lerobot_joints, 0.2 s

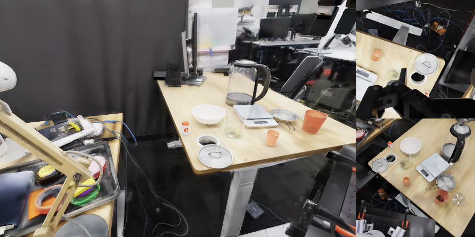R joints 8 -52 18 -153 12 108 27, 281 149 393, 10 -2 -99, 17 99 0, 88. Camera 216 540 411, 65 -59 -48, -67 -74 -1
{"j1.pos": 7.7, "j2.pos": -51.6, "j3.pos": 18.2, "j4.pos": -152.6, "j5.pos": 11.9, "j6.pos": 107.8, "j7.pos": 26.6, "grip.pos": 99}

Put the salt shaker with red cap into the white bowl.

{"j1.pos": 7.8, "j2.pos": -48.7, "j3.pos": 17.0, "j4.pos": -151.0, "j5.pos": 14.1, "j6.pos": 107.7, "j7.pos": 27.1, "grip.pos": 99}
